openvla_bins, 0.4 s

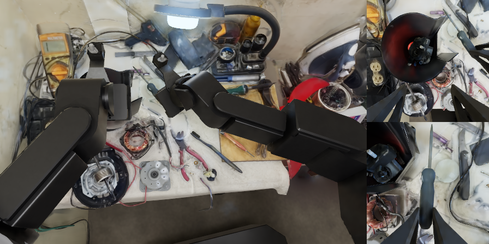R -49 -60 684, -48 4 88, 72 -55 42, 18. L -162 -36 558, -9 0 100, 100 -3 9, 63. Base. Camera 716, 7 -36 -93

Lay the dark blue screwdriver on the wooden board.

143 139 124 128 125 122 6 128 128 128 128 128 128 163 128 128 128
